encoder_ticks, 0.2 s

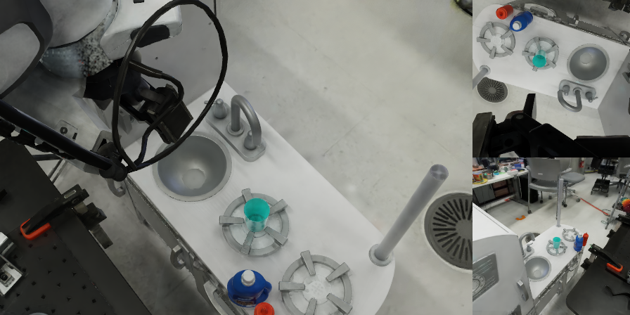R joints 6 -16 3 -152 -2 146 -11, 445 64 501, 16 0 -99, -35 93 -6, 87. Camera 323 -274 1052, 29 37 -88, 79 -61 0
2117,1871,2079,322,2030,3705,1920,87

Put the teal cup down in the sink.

2124,1973,2054,364,2046,3754,1829,87
